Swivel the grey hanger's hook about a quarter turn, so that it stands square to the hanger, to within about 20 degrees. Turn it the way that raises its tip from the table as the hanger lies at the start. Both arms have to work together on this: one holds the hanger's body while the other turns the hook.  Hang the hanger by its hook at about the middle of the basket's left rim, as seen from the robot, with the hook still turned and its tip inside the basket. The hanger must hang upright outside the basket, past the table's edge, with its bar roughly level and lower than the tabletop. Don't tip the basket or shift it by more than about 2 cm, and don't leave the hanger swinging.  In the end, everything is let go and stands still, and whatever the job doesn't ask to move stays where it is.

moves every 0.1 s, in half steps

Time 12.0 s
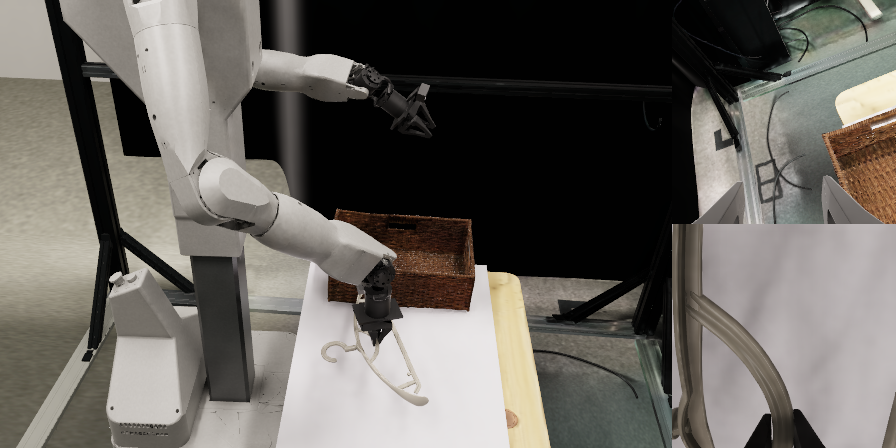C534 R525795562500600499597500522010e444674533 L567722688580558487465528411038e417689720 E500569

R502452506 L473500473512518497500
R502454508504508504491 L469504472512520497500
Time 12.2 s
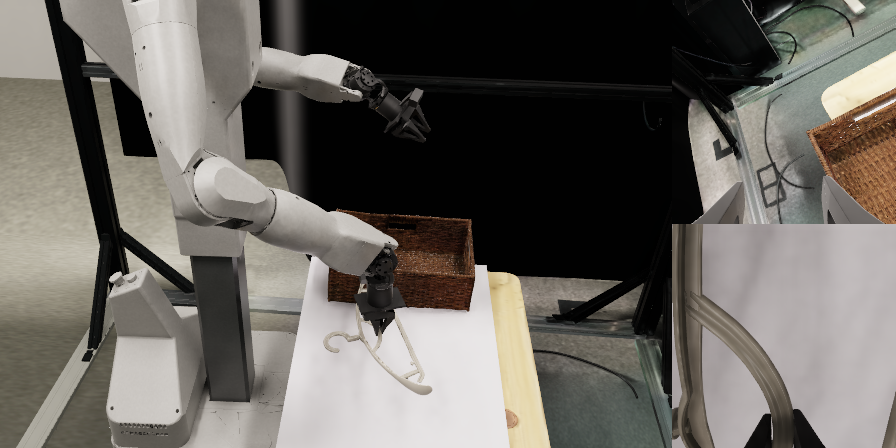C534 R527787563500600500598500522010e443671530 L562723683579558482457534416038e415688725 E500569

R497446512507516512491 L464502464516524495500
R497456514506512510491 L473500471512518497500
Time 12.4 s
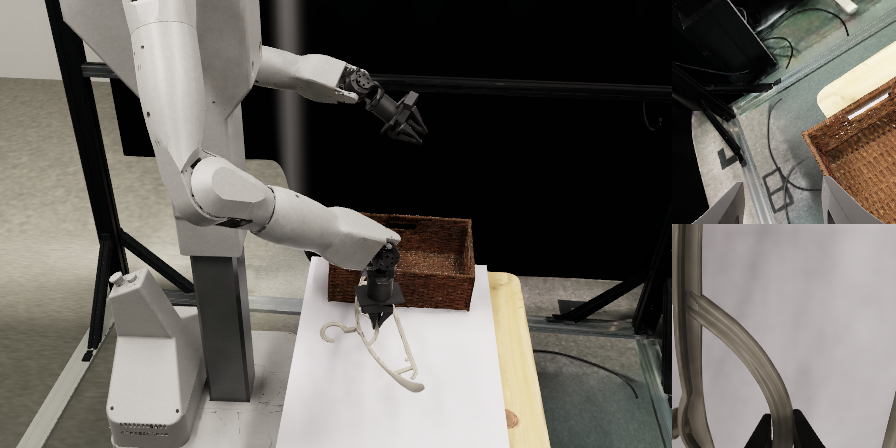C534 R525783565496600503598504517010e442671528 L559723679579558479451538422038e414687728 E500569

R507456516509516512491 L471504473510520499500
R501446524511526519491 L464502462514526497500
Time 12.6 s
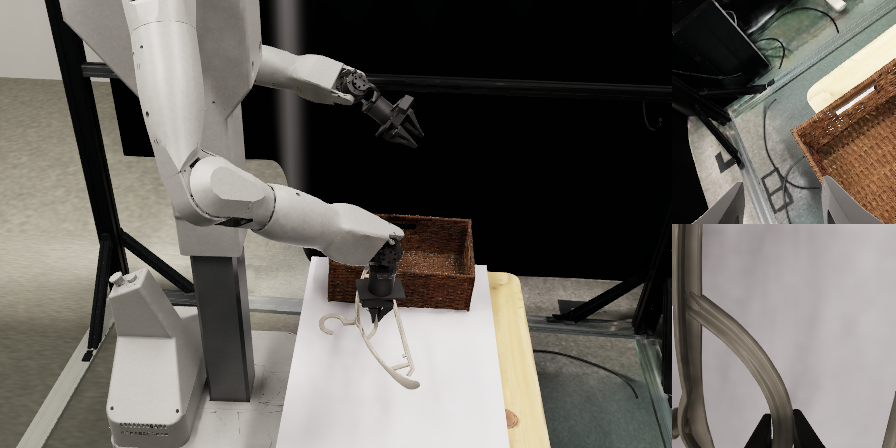C534 R524779566490599506599510510010e442670528 L556724676577559476446541427038e414686731 E500569

R505460518509520514491 L475498473512520495500
R517456529508518510491 L473500473512518497500
